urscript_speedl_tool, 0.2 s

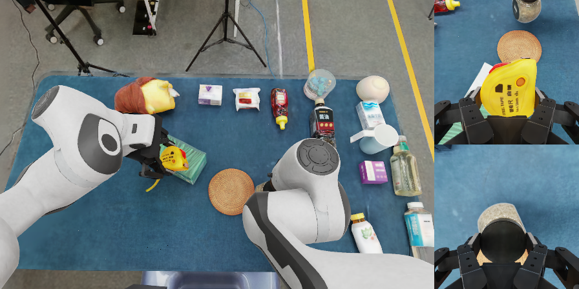R 173 726 137, 1 100 1, -12 1 -99, 61. L -122 654 209, 49 87 -2, -3 -1 -100, 64. Camera 857, 1 93 36, 100 -1 0

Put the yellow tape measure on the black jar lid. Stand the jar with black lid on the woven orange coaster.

speedl(in_tool([-0.140, -0.011, 0.002, -0.02, -0.01, -0.11]), a=5) # right
rq_move(193) # right
speedl(in_tool([0.062, 0.060, -0.002, 0.07, 0.46, -0.11]), a=5) # left
rq_move(183) # left
